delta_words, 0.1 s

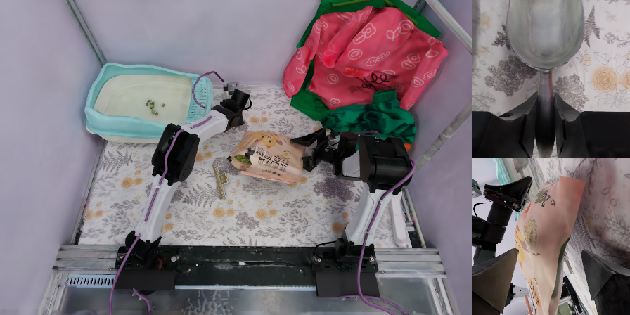R 203 899 561, -72 33 61, 13 93 -35, 84. L -29 917 721, -1 67 74, 100 -4 4, 18. Camera 959, -2 86 51, 100 2 0

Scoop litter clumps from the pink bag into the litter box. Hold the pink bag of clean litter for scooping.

R open 1 L left 2 down 12 away 4 tipaway 2 ccw 2 tipleft 3 close 18
